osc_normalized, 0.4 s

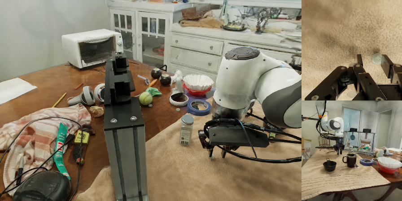R 440 39 27, 2 -9 -100, 91 42 -2, 37. Camera 391 529 499, 45 -73 -52, -86 -52 -1

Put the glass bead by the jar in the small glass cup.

[0.000, -0.003, 0.003, 0.000, 0.000, 0.000, 0.14]
